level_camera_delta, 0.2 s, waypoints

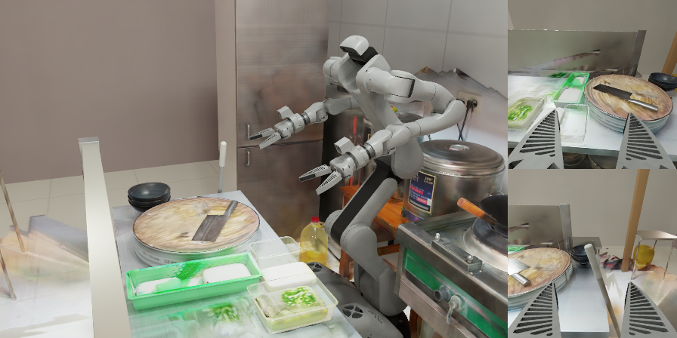R 12 623 2072, -88 35 -31, -33 -1 94, 119. L 205 638 1581, -86 39 -34, -36 1 93, 119. Camera 880, 0 34 94, 100 0 0

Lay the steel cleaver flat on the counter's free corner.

R497502491498498499460
